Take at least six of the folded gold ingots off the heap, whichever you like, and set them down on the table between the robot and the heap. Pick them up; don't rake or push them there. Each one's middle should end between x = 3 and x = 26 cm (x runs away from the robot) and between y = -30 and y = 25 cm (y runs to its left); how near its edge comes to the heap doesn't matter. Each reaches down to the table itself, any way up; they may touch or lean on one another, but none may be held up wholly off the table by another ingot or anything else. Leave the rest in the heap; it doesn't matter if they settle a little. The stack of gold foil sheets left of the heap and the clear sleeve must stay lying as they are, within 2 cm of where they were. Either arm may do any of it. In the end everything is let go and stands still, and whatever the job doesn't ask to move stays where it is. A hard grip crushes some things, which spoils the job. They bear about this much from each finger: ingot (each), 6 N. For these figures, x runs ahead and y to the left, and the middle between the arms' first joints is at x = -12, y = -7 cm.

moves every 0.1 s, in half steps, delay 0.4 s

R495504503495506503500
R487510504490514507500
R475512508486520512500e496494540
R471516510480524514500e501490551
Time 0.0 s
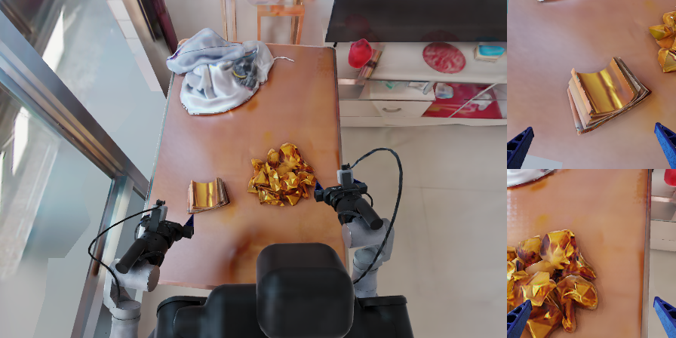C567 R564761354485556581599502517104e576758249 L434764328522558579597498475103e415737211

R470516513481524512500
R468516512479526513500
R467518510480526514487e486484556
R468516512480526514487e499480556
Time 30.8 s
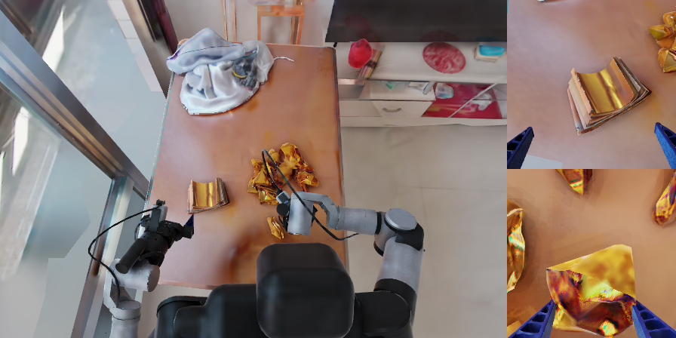C567 R539801326506597522580482557063e593723297 L434764328522558579597498475103e415737211

R500522496
R498518496
R498514496
R501512497
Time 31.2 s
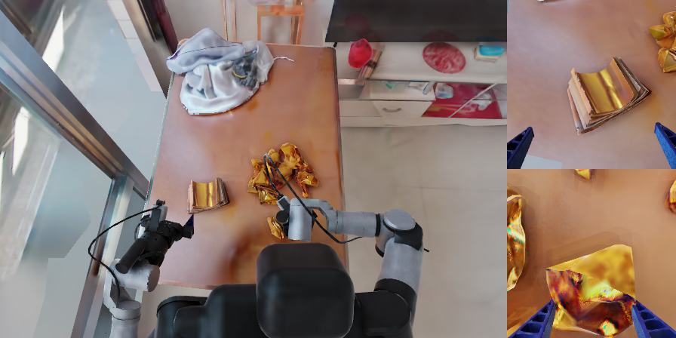C567 R539805323506597522581482556063e593724296 L434764328522558579597498475103e415737211

R501512497
R500514496
R498510496
R499506498
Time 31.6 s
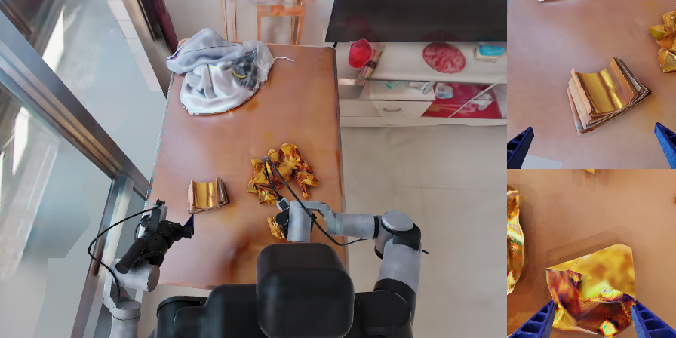C567 R539808323506597522581482556063e593725296 L434764328522558579597498475103e415737211

hold
hold
hold
R499500498498500501513
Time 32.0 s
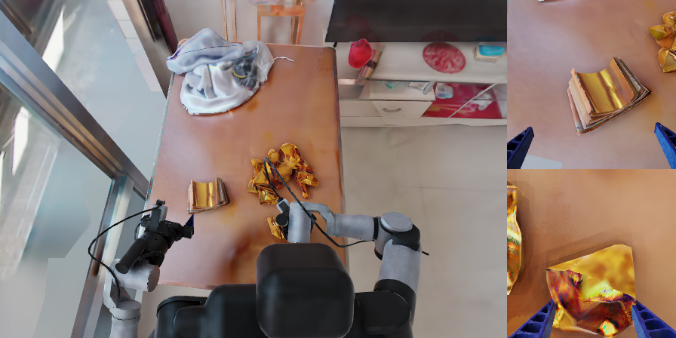C567 R540810322506597522581482556063e593726295 L434764328522558579597498475103e415737211

R499500498498500501513
R500500500500500500508
hold
hold
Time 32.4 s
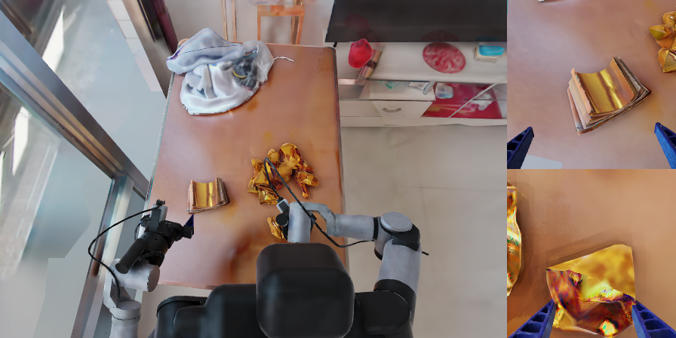C567 R540810322506597522581482556065e593726295 L434764328522558579597498475103e415737211

hold
R497476495
R497452490
R502442521498508505500
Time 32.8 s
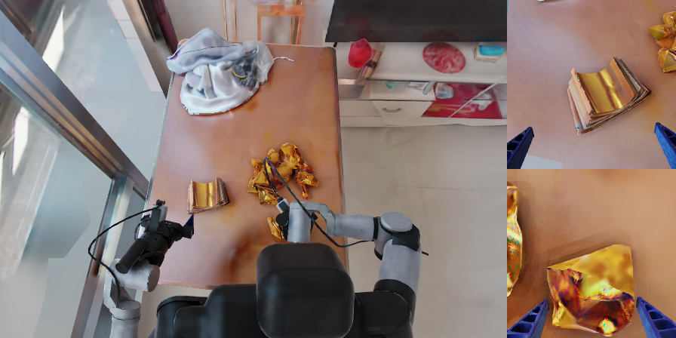C567 R539810322506597521581483556075e593726295 L434764328522558579597498475103e415737211

R510446551496516509500
R518468572496520509467
R517490574496520509467
R521500572495520507480
R521498572495520507500
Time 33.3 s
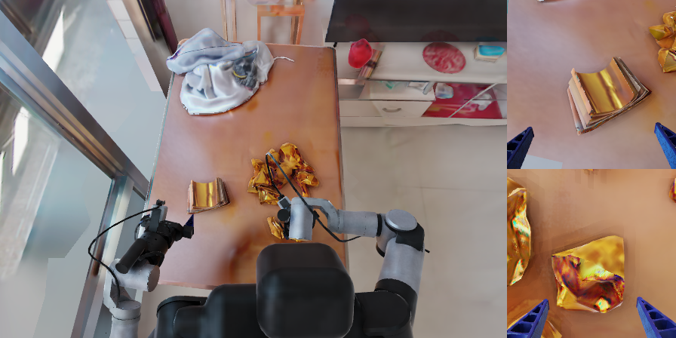C567 R540802323505598518583486553075e594723297 L434764328522558579597498475103e415737211

R518498572496520509500
R517500565496520509500
R513500543496512506500
R508490534499506503500
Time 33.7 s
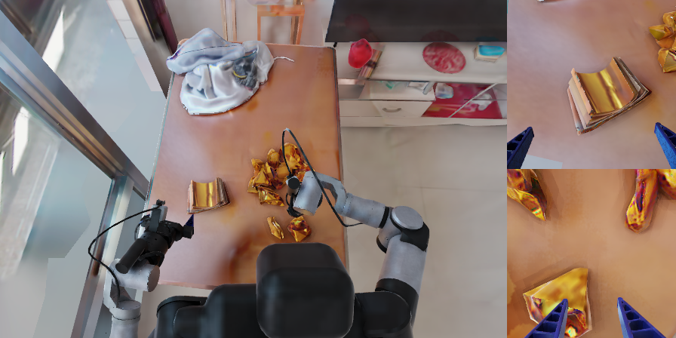C567 R544800337501599514591493542043e595719298 L434764328522558579597498475103e415737211

R504482531
R504480531500502500500
R504486522
R504488518
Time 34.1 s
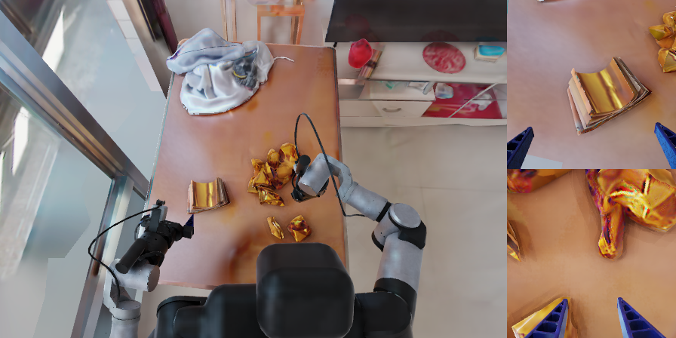C567 R547800348498599511595499532043e592717300 L434764328522558579597498475103e415737211

R503490514500502500500
R502492513
R502492513
R502492513499502503500
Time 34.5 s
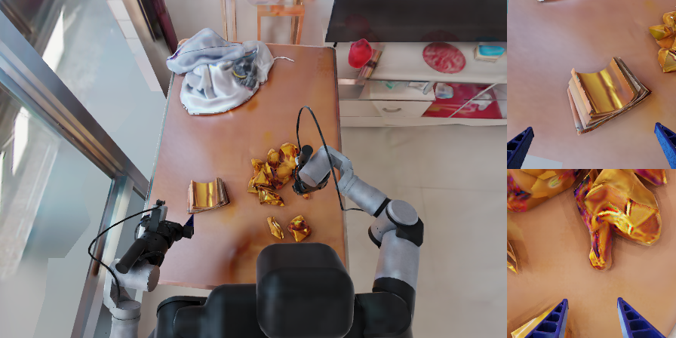C567 R548797353498599510595499531043e590715302 L434764328522558579597498475103e415737211

R499492512
R501494511
R498496505
hold
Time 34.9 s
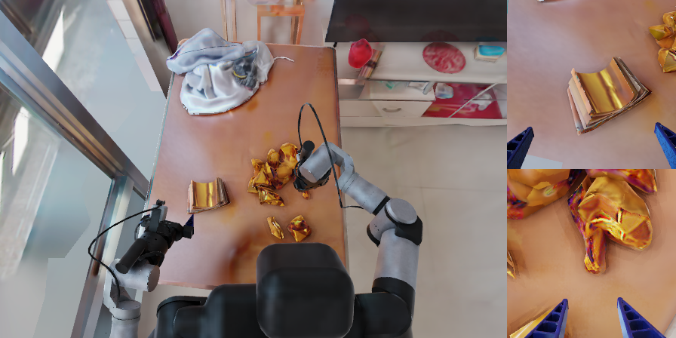C567 R549795356497599510595499530043e589714303 L434764328522558579597498475103e415737211

hold
hold
hold
hold
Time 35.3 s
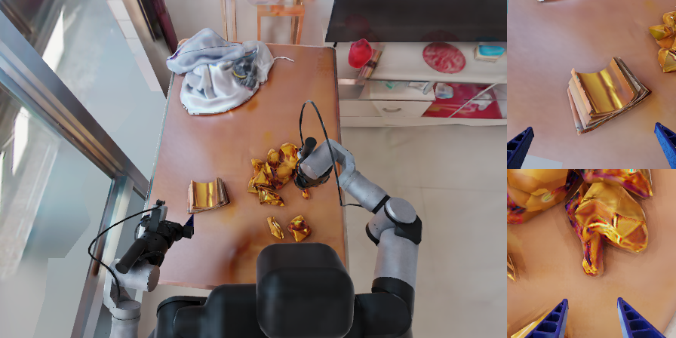C567 R549795357497599510595500530043e588714303 L434764328522558579597498475103e415737211

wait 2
R499516503
R500532504
R504554503
R505562502
R507556501
R507546501
R505538502
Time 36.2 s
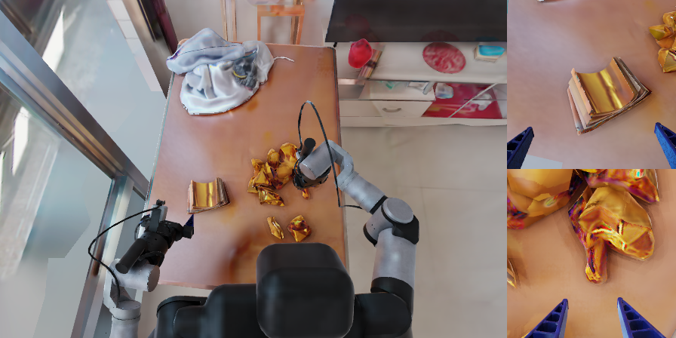C567 R548798358496599511595501530043e586715303 L434764328522558579597498475103e415737211

R504532500
R504526500
R504522500
R504518500
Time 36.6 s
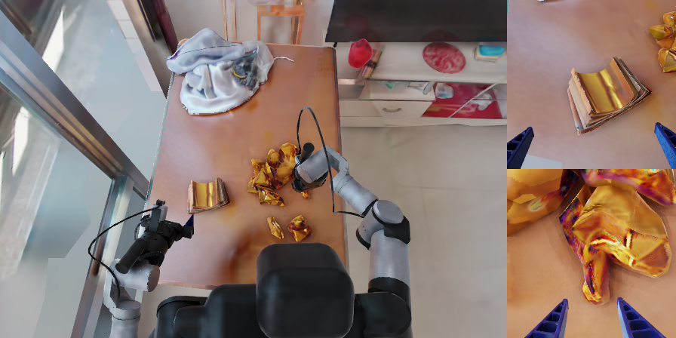C567 R548809359496599510595501530043e582719303 L434764328522558579597498475103e415737211

R506510499
R504510500
R504514500
R504514500
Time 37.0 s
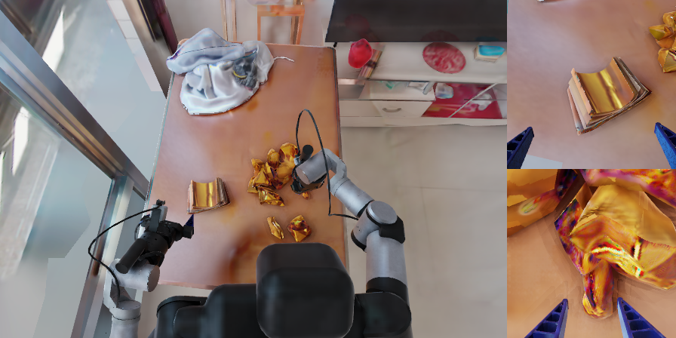C567 R548813359496599510595501530043e579721302 L434764328522558579597498475103e415737211

R504514500
R504510498
R504506498499500498483
R504504500499500498483
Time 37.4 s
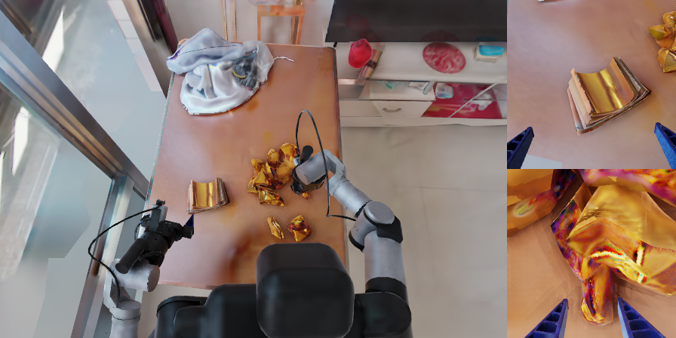C567 R548815359496599510595501530043e577722302 L434764328522558579597498475103e415737211

R504502500499498498491
hold
hold
hold
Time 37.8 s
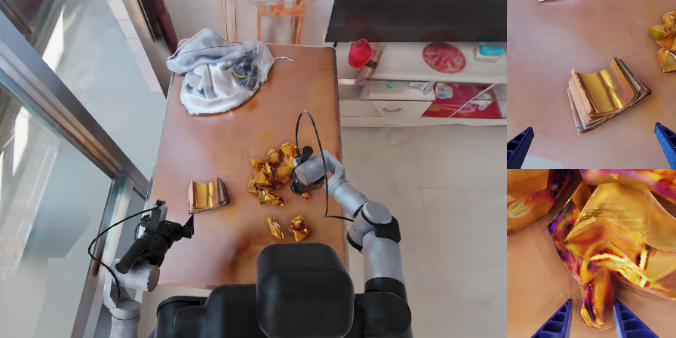C567 R548817359496599510596501530032e576722302 L434764328522558579597498475103e415737211

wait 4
R495498489
R490498480
R481496467
R477494458
R482476460
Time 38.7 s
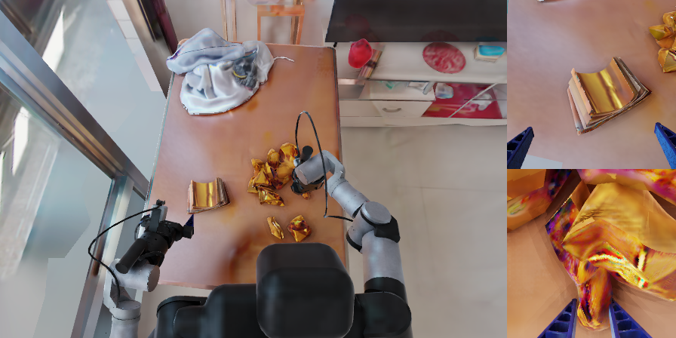C567 R548817359497599510595500530028e576722302 L434764328522558579597498475103e415737211

R491458464
R504432469
R513416467
R510446484
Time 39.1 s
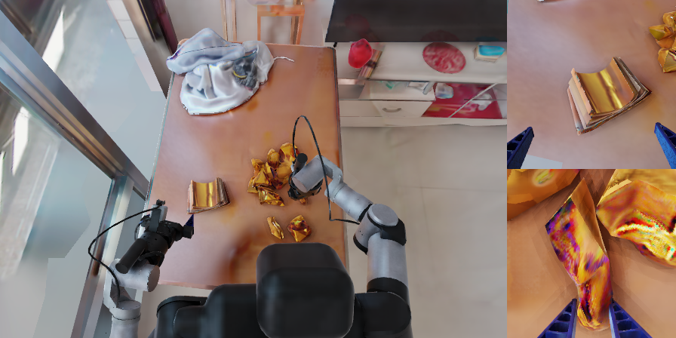C567 R545815352497600509595500530028e582723301 L434764328522558579597498475103e415737211

R498482496
hold
Re500508496
Re500508496
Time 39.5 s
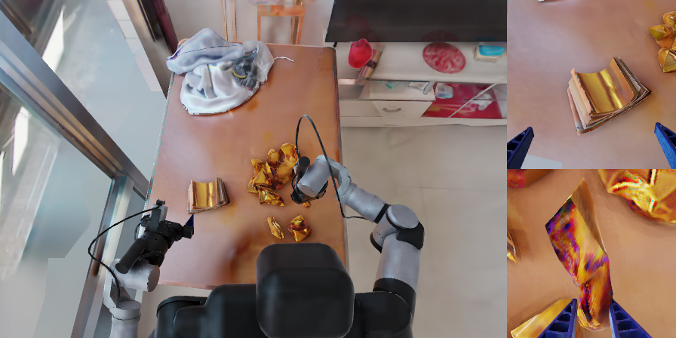C567 R547802346498600509595500530028e592719299 L434764328522558579597498475103e415737211

hold
hold
hold
hold
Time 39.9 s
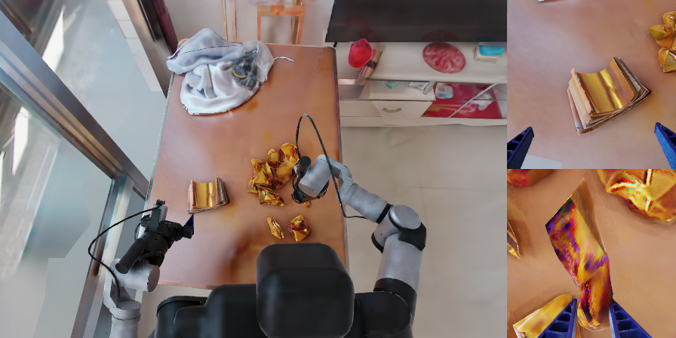C567 R547801346497600510595500530028e593719299 L434764328522558579597498475103e415737211

R513500480502498499500
R527500460500496500500
R538502445500494500500
R539500440500492500500
R538500441500492500500
R536500442500494500500
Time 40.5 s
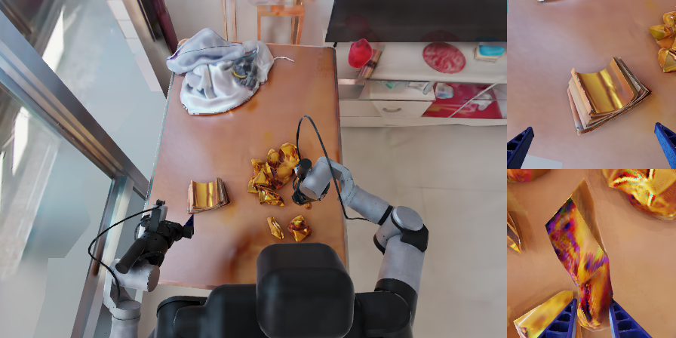C567 R548801343497599510595500531028e596720297 L434764328522558579597498475103e415737211

R538502441500492500500
R536502442500492500500
R534520447500494500500e538508454
R528534457500494500500e528514457
